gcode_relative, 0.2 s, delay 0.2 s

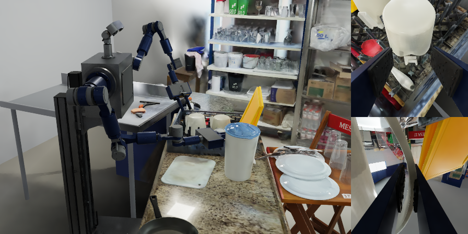R 624 9 181, 88 47 0, -47 88 2, 8. L 351 494 148, 42 -49 -77, -77 -64 -1, 50. Camera 521 -1774 918, -10 93 -34, 99 11 0

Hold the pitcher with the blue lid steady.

T1 G91 G1 X-8.4 Y-6.5 Z0.5 A0.0 B0.2 C2.7 S0.0
T2 G91 G1 X0.0 Y0.0 Z0.0 A0.0 B0.0 C0.0 S50.2
